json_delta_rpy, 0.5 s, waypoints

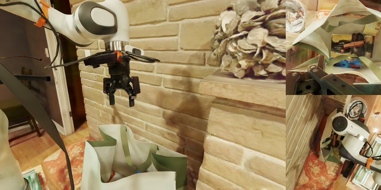R 357 -79 723, -11 -18 -98, -27 95 -14, 85. Camera 90 -470 923, 65 68 -32, 72 -69 0

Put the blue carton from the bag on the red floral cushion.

{"arm": {"position": {"x": 5.0, "y": 0.7, "z": -47.4}, "rotation": {"roll": 0.9, "pitch": -2.1, "yaw": -13.2}, "grip": 0.68}}
